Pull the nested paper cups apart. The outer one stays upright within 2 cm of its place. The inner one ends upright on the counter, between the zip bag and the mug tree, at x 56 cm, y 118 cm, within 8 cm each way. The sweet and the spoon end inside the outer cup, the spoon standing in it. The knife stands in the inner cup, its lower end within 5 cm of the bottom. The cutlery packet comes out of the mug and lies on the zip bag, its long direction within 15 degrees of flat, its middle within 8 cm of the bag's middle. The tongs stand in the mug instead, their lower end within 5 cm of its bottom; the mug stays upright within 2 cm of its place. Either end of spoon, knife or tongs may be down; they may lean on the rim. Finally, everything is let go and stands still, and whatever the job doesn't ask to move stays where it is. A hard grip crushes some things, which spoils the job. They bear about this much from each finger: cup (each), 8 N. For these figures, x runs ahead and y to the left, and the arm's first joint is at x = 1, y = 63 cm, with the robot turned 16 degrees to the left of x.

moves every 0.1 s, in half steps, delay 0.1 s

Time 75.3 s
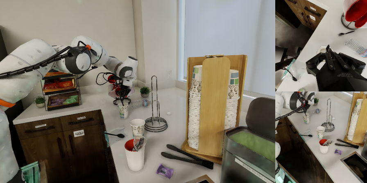C515 R463588521467590527567501574011e425501401

R474512505506496506490
R473506507506498506490
R473504507506498506490
R473502507506498506490
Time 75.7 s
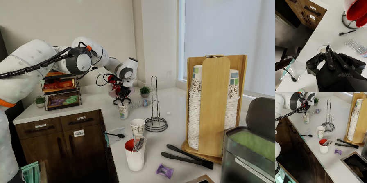C515 R463590521467590527567501575011e426501402

R473504507506498506490
R477502503504498505490
R484500500
R492496498
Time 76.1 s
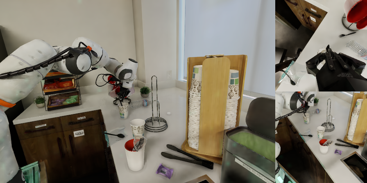C515 R461591522465589529566501575011e425501402

R495494497
R498494496
R499494497
hold
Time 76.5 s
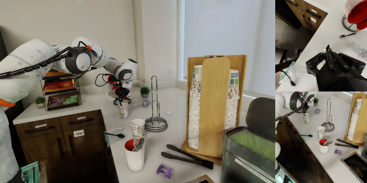C515 R460590522464589530566501575011e425501401

hold
hold
R500504500
hold
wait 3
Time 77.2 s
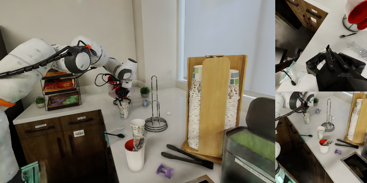C515 R460590521464589529566501575011e425500401

R502500501500500500525
R502500501500500500525
R502500501500500500525
R501500503500500500516
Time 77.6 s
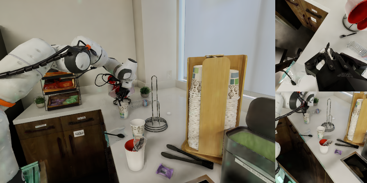C515 R460590521465589529566501575024e425500401

R501500503500500500507
hold
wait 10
R514460485498498499500
R525418471
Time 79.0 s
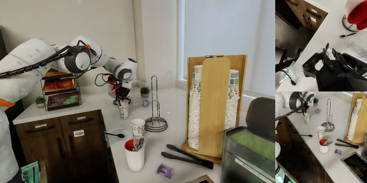C515 R460590522465589530566501575036e425499401

R514424438494492487500
R497444409487484478500
R481474400484482476500
R467504389482478472500
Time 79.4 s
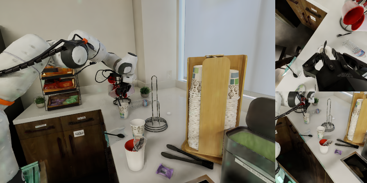C515 R464581518470591528564498577036e423494399

R463520384482478468500
R465526392485480467500
R463526387486478466500
R462524381484476465500
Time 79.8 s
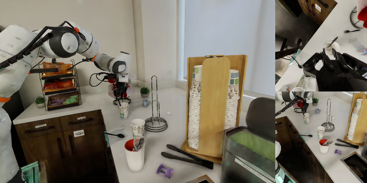C515 R460584507480596518557496582036e417484394

R465518388486478468500
R463516387487478467500
R464516385486478466500
R466514393487480467500
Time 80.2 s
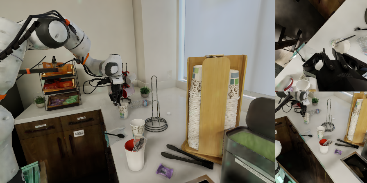C515 R456588494494599510547494588036e410476390

R463516391487480467500
R461516390487480467500
R463514398490480470500
R460514396490480470500
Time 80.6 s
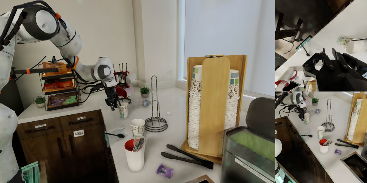C515 R454592484508600503538494592036e405470385

R461516395489478468500
R463514403490480470500
R459514402490480470500
R461512406492480471500
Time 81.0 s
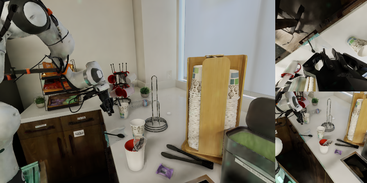C515 R450596471524597498529495596036e400466381

R463510410493480473500
R469504432497484482500
R472502441498486485500
R477500449497486486500
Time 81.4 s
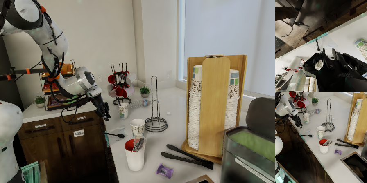C515 R446599459538592494520498598036e396463377

R480500453497486486500
R479500457497488489500
R481498463499490490500
R483496466498490492500
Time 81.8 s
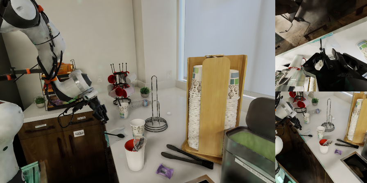C515 R444601454544590494515499599036e395462375

R485496467498490492500
R485496467498490492500
R486496466498492492500
R487494471500492493500
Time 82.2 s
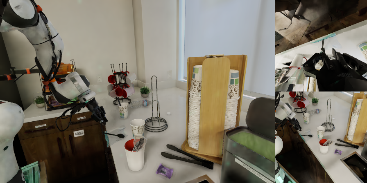C515 R443602452547588494513500599036e394462374

R488490477499494495500
R493488481499496497500
R493486484
R493488484
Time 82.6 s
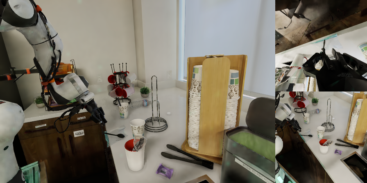C515 R442602450548587495512500599036e394461374

R493488484
R492490486
R495492490
R497494493
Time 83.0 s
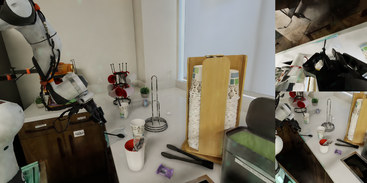C515 R442601449548587495511500599036e394461372

hold
hold
hold
R501502503
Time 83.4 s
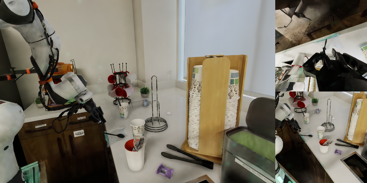C515 R441601448549587495510500599036e394460371

R501502503
R502502504
R502502504
R502502504
R502502504
R502502504
R502502504
R502502504
R502502504
R502504501
R502504501
R502504501
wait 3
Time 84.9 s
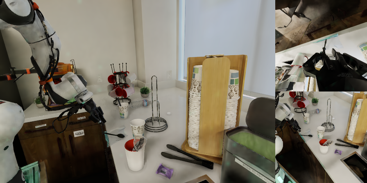C515 R441601448549587495510500599036e394460371

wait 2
R504524498
R507550497
R508566498
R508576502
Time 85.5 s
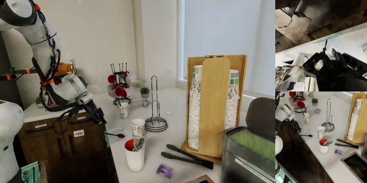C515 R442603447550586494511501599036e394461373

R508570507
R508560510
R507544511
R507534511
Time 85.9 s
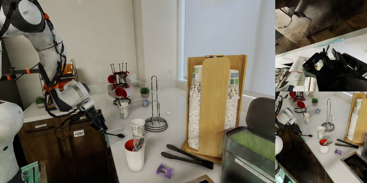C515 R443613447550586493511502599036e396465381

R505520510
R504512509503496502500
R502506508503496502500
R500504507505496503500
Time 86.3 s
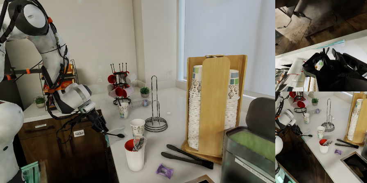C515 R444616447550586493511502599036e396467384

R499502506505498503464
R500502504505498503464
R499502502503498502467
R498502499502498501476
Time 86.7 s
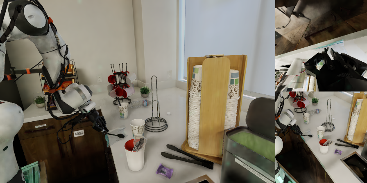C515 R444616448550587494510500599018e396467384

R497502498500498500486
R495502497500500500492
R495502497500500500492
R495502497500500500492
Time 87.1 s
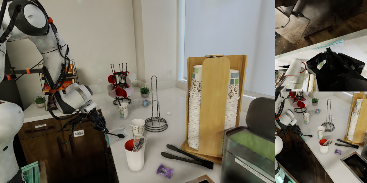C515 R444616448550587495510500600008e397467384

R495500497
R495500497
hold
hold
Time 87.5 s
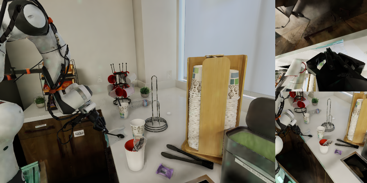C515 R444616448550587495510500600008e396467384

R494474499
R488448500
R481406500
R475368499
R482384491
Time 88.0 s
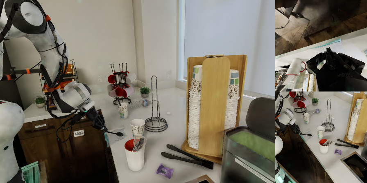C515 R442612450549587497510498600007e395465381

R488414486
R495452478493500500492
R497478477493502500492
R499488483493502500492
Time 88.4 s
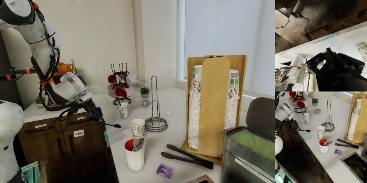C515 R440601450549587498509496600007e394460371

R501488487493502500492
R501486491
R502486497
R503490499
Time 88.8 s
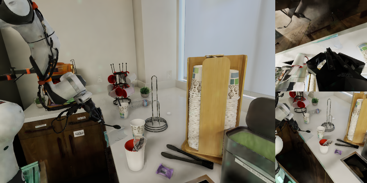C515 R440600448549587495510500599007e393460371

R504496500
hold
hold
hold
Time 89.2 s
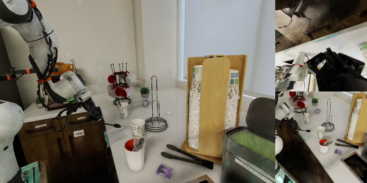C515 R440599448549587495510500599007e393459370

hold
R499504502
R499504502
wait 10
R500500504
R508464502508506514492
R515428502514512527492
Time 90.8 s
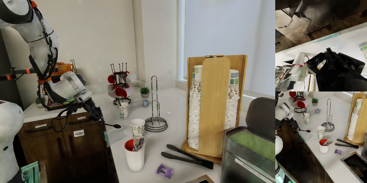C515 R440599448549587495511500599007e393459369

R526394499519518537492
R533368496522518541492
R536366491523518542492
R534374486522518544492
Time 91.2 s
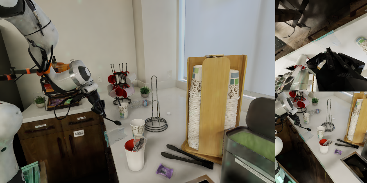C515 R444587449531595499521494598007e394456360

R536388480520520545492
R537400481517520545492
R544414482517518545492
R552424484517518545492
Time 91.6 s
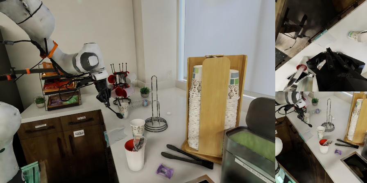C515 R451573448512599508533489594007e393454349

R560440485516518547492
R568450488516518547492
R551468493512512535492
R558484497511510532492
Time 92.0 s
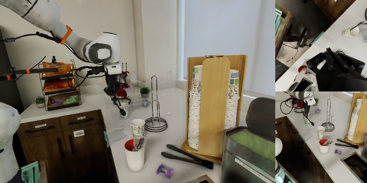C515 R462561445489597520547488587007e396454347

R560496501510510534492
R557500502508510533492
R573502500508510533492
R580500499509512536492
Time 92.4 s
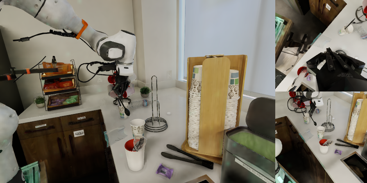C515 R471560443476593528555489583007e401456353

R572500501509510531492
R569522502508508529492
R560546506508508529492
R546552509506504525492
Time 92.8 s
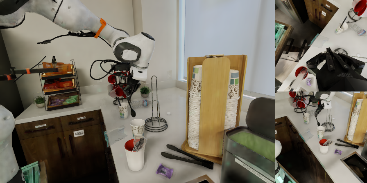C515 R482560441467588535562492578007e407459360

R527570509503502518492
R512580512500498512492
R496582514500496507492
R493564515500496504492
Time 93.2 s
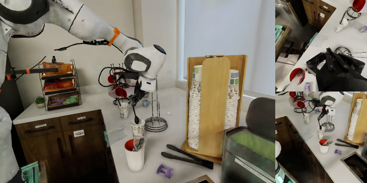C515 R488573441460583539565496576007e415465369

R496558514
R499548513
R500542512
R499538509
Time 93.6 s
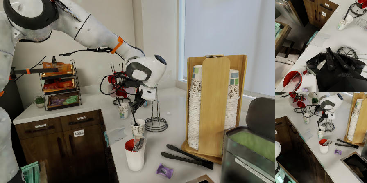C515 R487582441459583537564497577007e418469373

R499532509
R498526511
R497522510
R497520510
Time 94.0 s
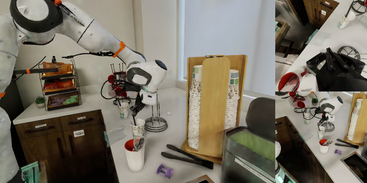C515 R487587441459583537564497577007e420470375

R497518510
R497518510
R497514510
R497510510
